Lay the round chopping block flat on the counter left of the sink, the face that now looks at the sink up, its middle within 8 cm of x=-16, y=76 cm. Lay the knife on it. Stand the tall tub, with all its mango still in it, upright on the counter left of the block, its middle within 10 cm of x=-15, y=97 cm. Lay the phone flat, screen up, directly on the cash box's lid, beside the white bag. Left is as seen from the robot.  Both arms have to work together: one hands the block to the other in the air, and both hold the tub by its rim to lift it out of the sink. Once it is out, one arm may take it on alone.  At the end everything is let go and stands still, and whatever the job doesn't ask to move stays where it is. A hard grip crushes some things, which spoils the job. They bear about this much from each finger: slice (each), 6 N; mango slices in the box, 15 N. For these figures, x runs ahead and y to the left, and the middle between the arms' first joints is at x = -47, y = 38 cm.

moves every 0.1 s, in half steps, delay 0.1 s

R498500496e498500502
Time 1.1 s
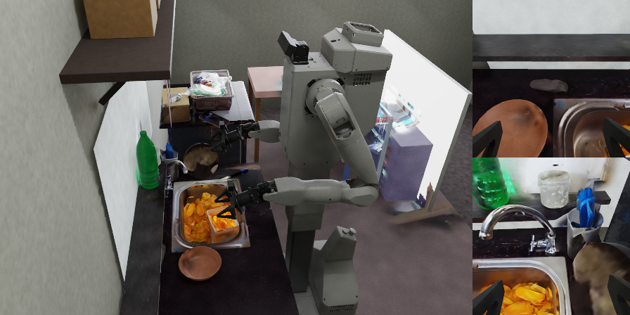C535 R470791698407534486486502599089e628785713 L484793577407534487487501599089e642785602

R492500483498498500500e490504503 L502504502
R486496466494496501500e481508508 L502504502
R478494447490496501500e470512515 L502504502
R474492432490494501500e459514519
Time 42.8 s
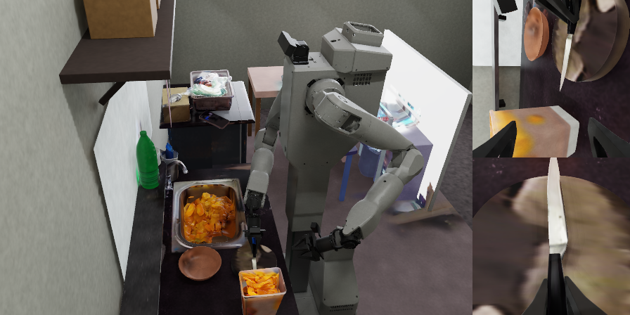C535 R526844561503573432400501497014e548787703 L565814537412546508547587516063e683753608

R500502496
R496500498
hold
hold
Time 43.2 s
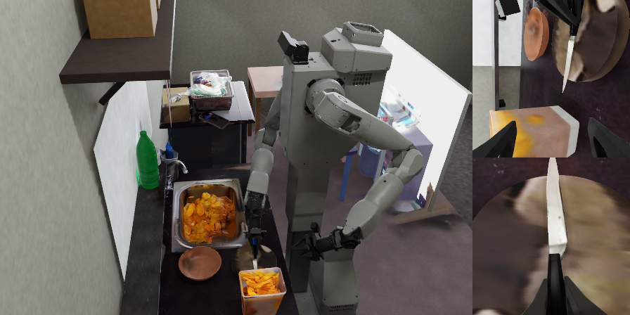C535 R527844561503573432400501497014e547787703 L565814537412546508547587516063e683753608

hold
hold
R500500498500500500527
R500500498500500500527
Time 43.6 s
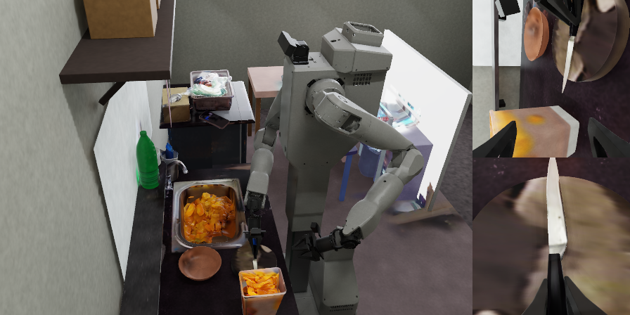C535 R527844561503573432400501497016e547787703 L565814537412546508547587516063e683753608

R498500500500500500522
R500496500500500500505
hold
hold
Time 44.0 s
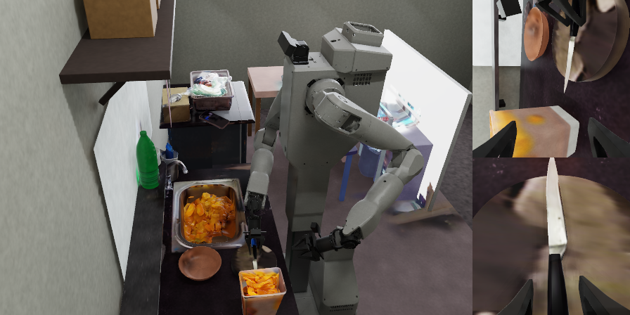C535 R527845560503573432400501497039e547787703 L565814537412546508547587516063e683753608

hold
R498484504
R497470508
R494444513498502500500
R483430522496506500500
R460440527490518497540
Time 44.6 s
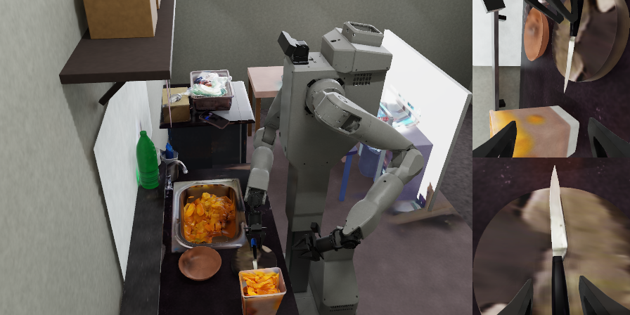C535 R527837561503572431400501497039e547787705 L565814537412546508547587516063e683753608

R444456528485528492540e522508537
R446482528483532490536e536512533
R454500529483532490517
R461488538481532490507
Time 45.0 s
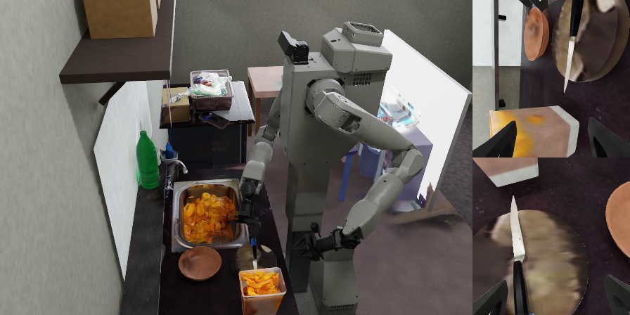C535 R513827566490565424402506517085e551788711 L565814537412546508547587516063e683753608

R468470549479530491500
R488448563482522496500
R505438575488514499500
R516432581492508499500e526492586
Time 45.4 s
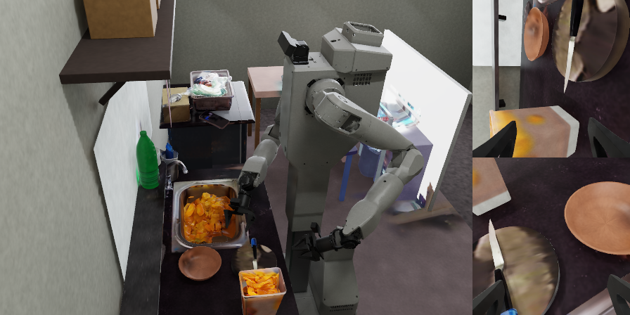C535 R506818576477554419407513534088e561790720 L565814537412546508547587516063e683753608

R514434586494506501500e517486589
R509440592496504502500
R502444597496504502500
R509462590
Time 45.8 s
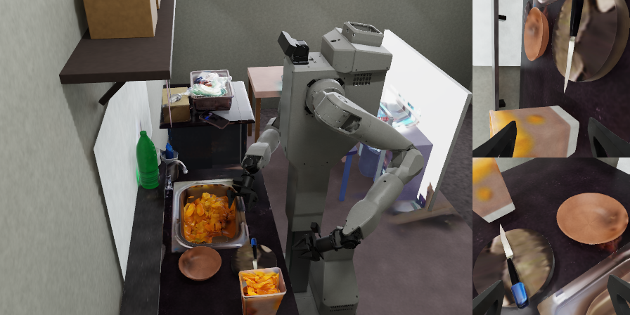C535 R508805590474550417408514537088e564789734 L565814537412546508547587516063e683753608

R511476580
R507480571
R506478571
R506478571e499462576
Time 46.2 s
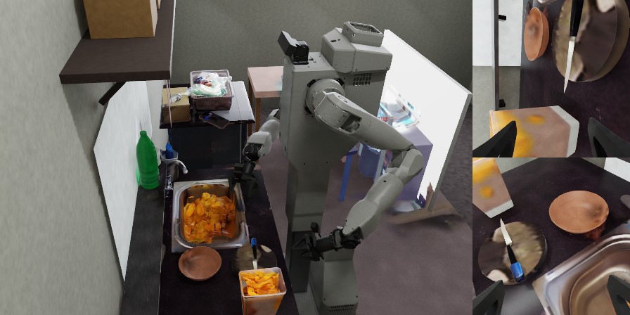C535 R509797607473549417409514538088e567783751 L565814537412546508547587516063e683753608

R506482571e497458578
R501480575
R499476574
R502476571
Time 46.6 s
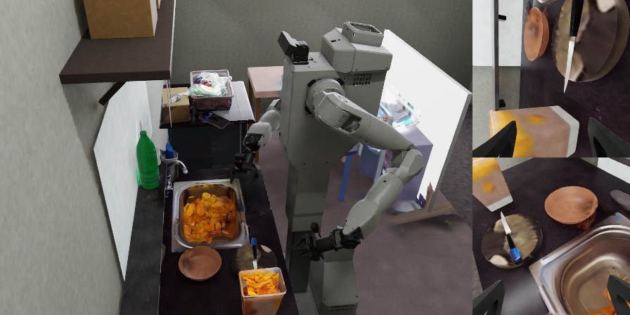C535 R509794619474550417408514538088e567777763 L565814537412546508547587516063e683753608

R509484572
R509482574
R507480573
R505480573
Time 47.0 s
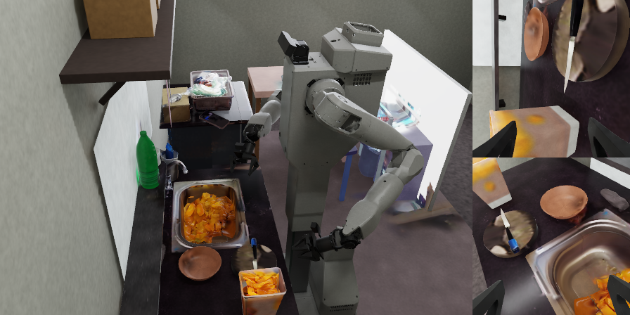C535 R509788635473549417409514538088e570766778 L565814537412546508547587516063e683753608

R507480571502500500500
R507480571
R509482572e504410571
R509482574e500402570
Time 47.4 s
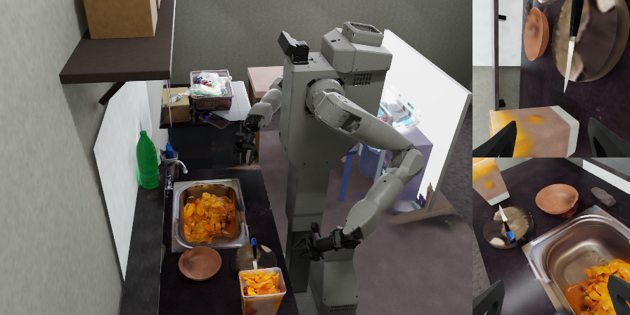C535 R509783646472549417409513538088e572755789 L565814537412546508547587516063e683753608

R503480575
R501478577504496502500
R504484571504494500500
R504490551504496500500
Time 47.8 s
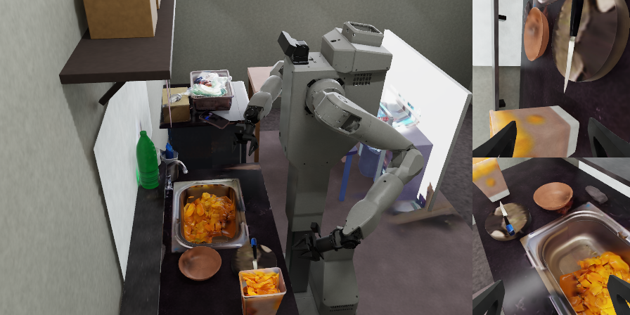C535 R509778661473549417408513537088e572734802 L565814537412546508547587516063e683753608

R502490551506496501500
R500484552504492500500
R499488542504492502500
R490490549508490503500
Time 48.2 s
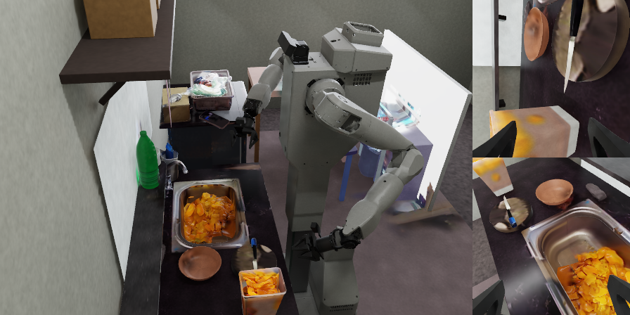C535 R509775671477550417406511533088e570718808 L565814537412546508547587516063e683753608

R496492530504492500500
R493492545508492503500
R481484560509486505500
R477480572513478506500
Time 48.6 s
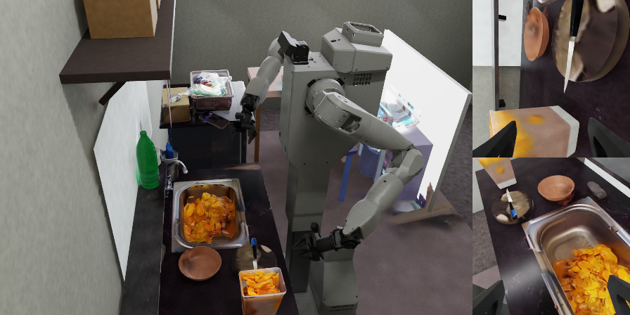C535 R509772678483552416404510526088e568704811 L565814537412546508547587516063e683753608

R465482572515480508500
R466480566513476508500
R468482565513472508500
R470488549511480507500
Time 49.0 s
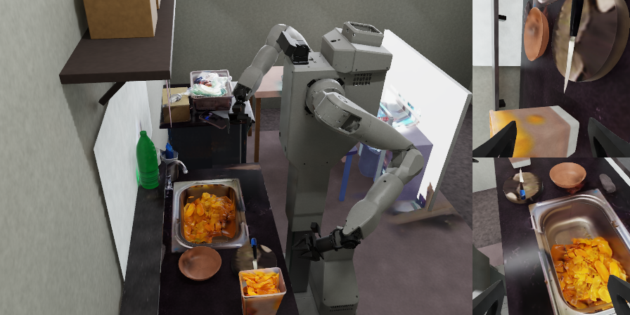C535 R505769689494558419401506512088e566689812 L565814537412546508547587516063e683753608

R468486549513478510500
R469484555515470510500
R465482558517468510500
R459484557517468512500
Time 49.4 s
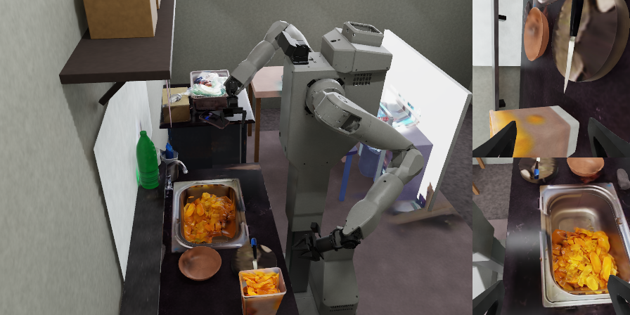C535 R499766702508567426401499488088e565685812 L565814537412546508547587516063e683753608

R468488550515466510500
R471492543515468510500
R475496539515468510500
R476494533513468510500
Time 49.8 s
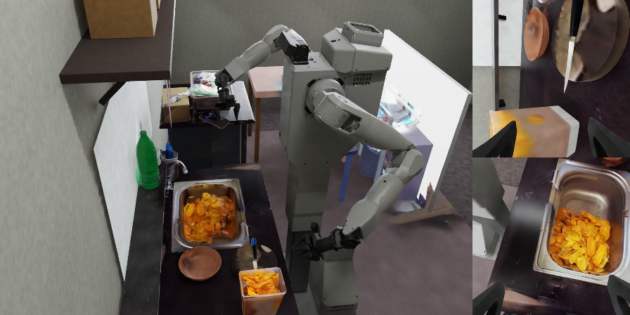C535 R494764712519576438406496466088e564691812 L565814537412546508547587516063e683753608

R474496529513468510500
R475494525513468512500
R473492523512468514500
R473492525515468512500
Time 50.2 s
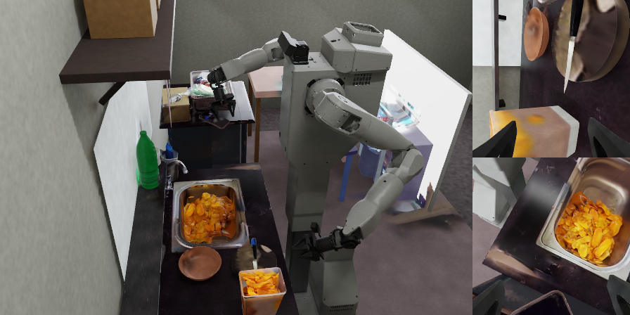C535 R490763721528585455419495441088e562709809 L565814537412546508547587516063e683753608

R475492523513470512500
R478494515509474509500e475508491
R484494514509480507500e478490497
R488492517509486505500
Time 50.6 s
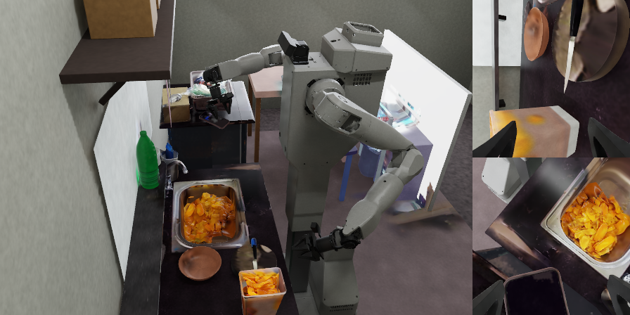C535 R487763725531590468433497426088e557717806 L565814537412546508547587516063e683753608

R482486516507488509500
R486492512505488507500e488486501
R490498513507486505500e488484501
R488494515507486505500
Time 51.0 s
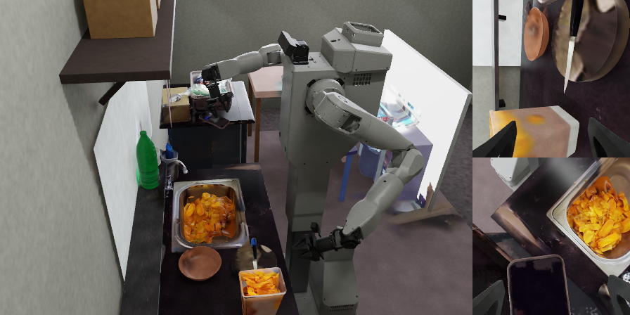C535 R485763727531592476440499420088e555715806 L565814537412546508547587516063e683753608

R482486518507488507500
R489492511503494504500
Re498490502
Re498490502
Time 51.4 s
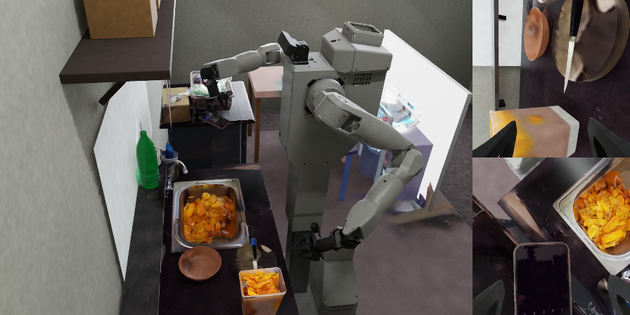C535 R483761730529594482446500416088e554714805 L565814537412546508547587516063e683753608

hold
R496494502
hold
hold
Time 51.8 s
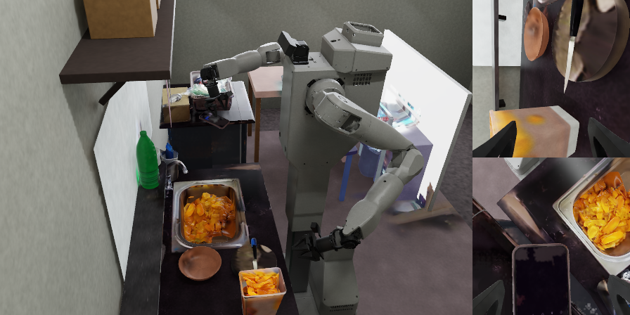C535 R483762730529594482446500416088e553713805 L565814537412546508547587516063e683753608

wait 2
R499514508501500492500
R498526514502500482500
R494540519501504476500
R488542515499504474500
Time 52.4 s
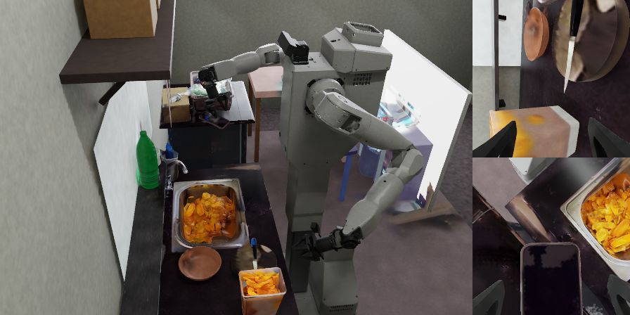C535 R484766733537591483446506416088e552715805 L565814537412546508547587516063e683753608

R484534518501504478500e459468493
R479534524502504480500e459468491
R481542522502504484500e465474492
R485550520502504486500e471480492
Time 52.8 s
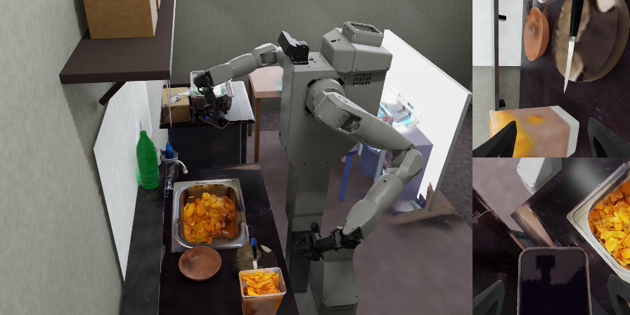C535 R483771734546587483446511416088e548714803 L565814537412546508547587516063e683753608

R486548516501502490500e477486493
R486540512e480490496
R485520504500502500460
R486500498500500504460
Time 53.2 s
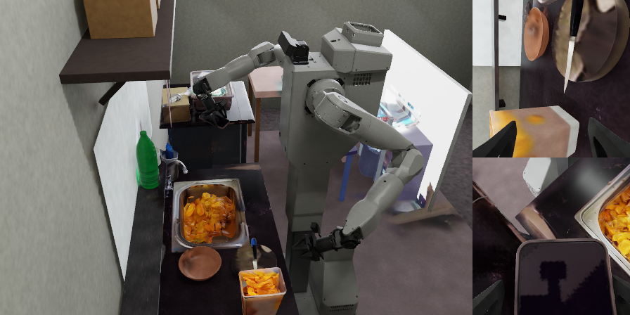C535 R483779737551584483446516417083e545712803 L565814537412546508547587516063e683753608

R492500497500500504460
R498500498500500500460
R498502498500500500460
hold
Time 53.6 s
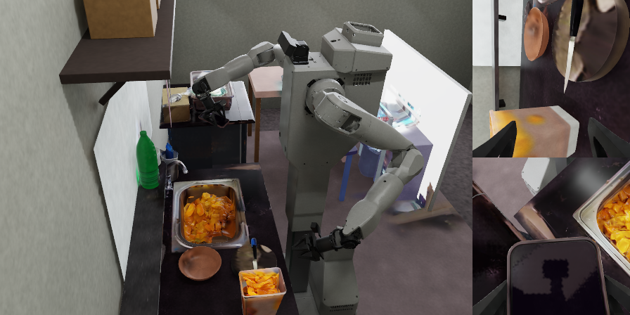C535 R482779737550585483446515417077e545711803 L565814537412546508547587516063e683753608

hold
R497490492500508502490
R496478485500514500490
R495462477498522500490
R497448473498526500490
R493434473500532502490
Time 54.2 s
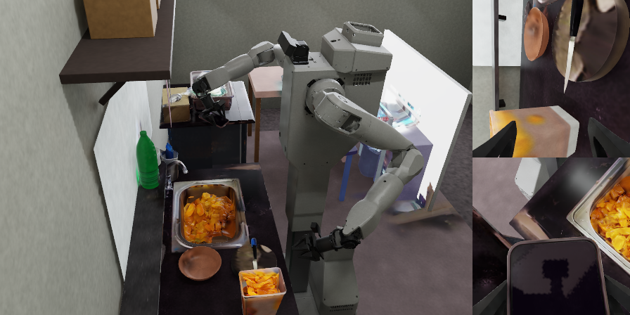C535 R482776733548584477437515424077e545711803 L565814537412546508547587516063e683753608

R493430473502536502490
R491432475500536502490
R490436481498536502490
R485442490498538504490e522464515
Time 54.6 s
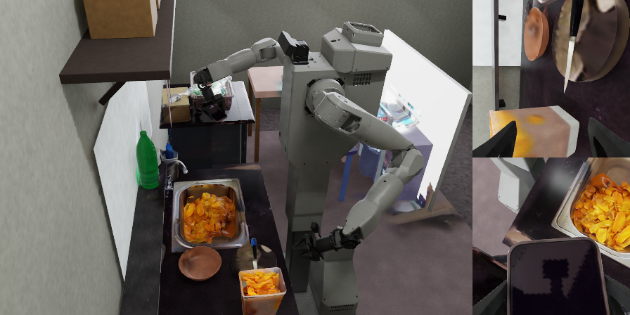C535 R479764727540585466419515443077e548706805 L565814537412546508547587516063e683753608

R484444496500538504490
R478436497499542506490
R478436497497540506490
R480444500498538504490
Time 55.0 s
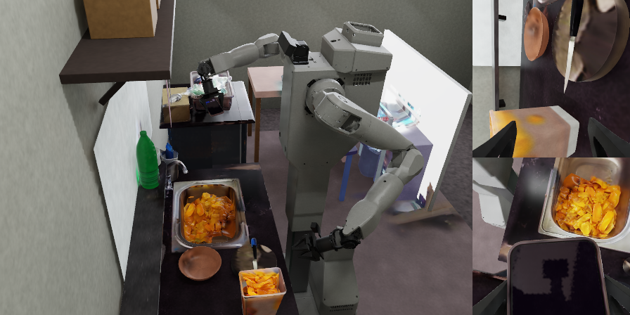C535 R476756725528586457408512464077e552702807 L565814537412546508547587516063e683753608

R484450500498536502490
R481454504498536504490
R477454507498538504490
R474460513500538504490
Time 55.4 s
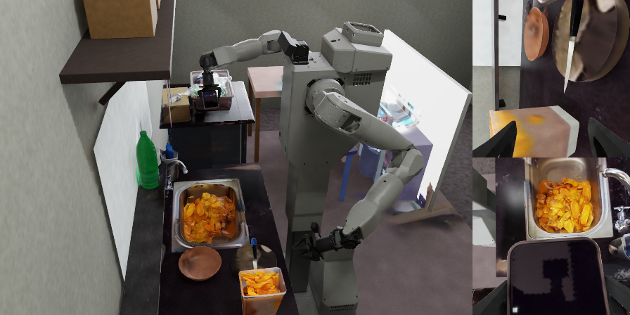C535 R470746725511586449401509494077e557697809 L565814537412546508547587516063e683753608

R472466515498538504490
R470470518498536504490
R469474524498536504490
R464478528498538504490
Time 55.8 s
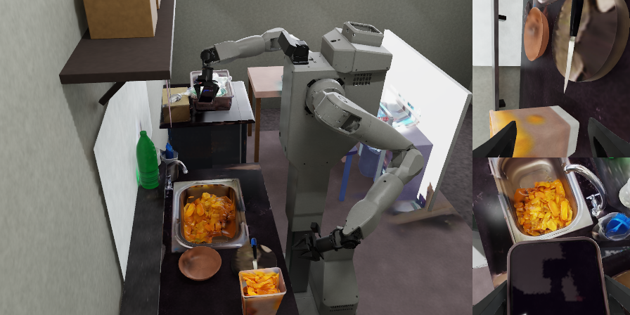C535 R463741728494585448402506521077e561695811 L565814537412546508547587516063e683753608

R464482532498538504490
R461486536498538504490
R459488537498538502490
R459490539498538502490
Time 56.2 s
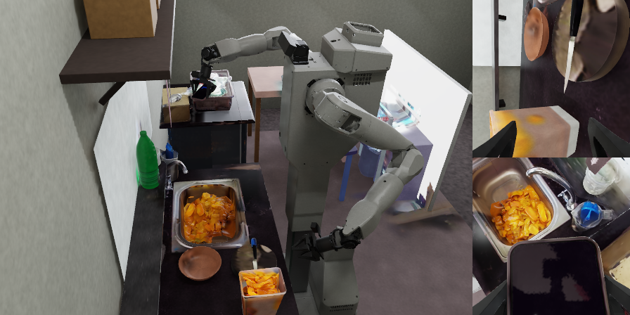C535 R456739733479584451410503544077e563693811 L565814537412546508547587516063e683753608

R457490537498536504490
R459490537498536504490
R457492539496538503490
R453490541496536503490
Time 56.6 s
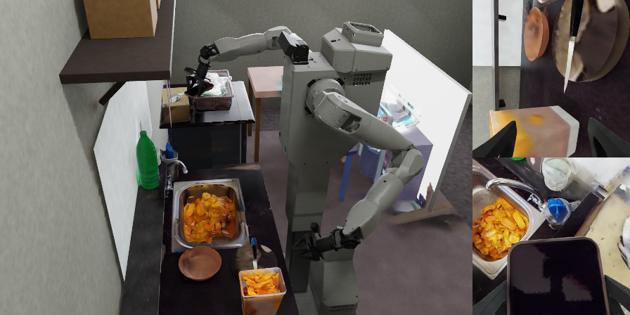C535 R447738741464583458426501567077e564693811 L565814537412546508547587516063e683753608

R448492544498536502490
R444492544498530502490
R443492535496524503490
R463492520496514502490
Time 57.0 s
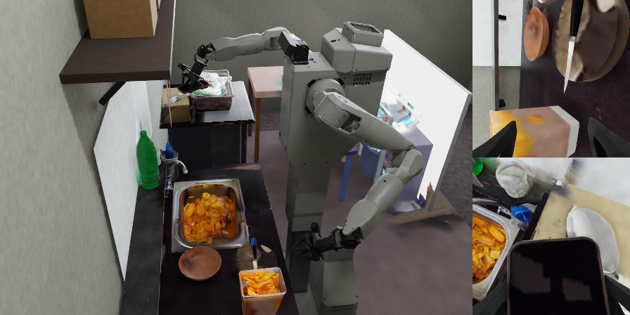C535 R435738752452582470447500585077e561694811 L565814537412546508547587516063e683753608

R461490523498510502490
R450488532498512502490
R456486527498510504490
R455490525498506502490
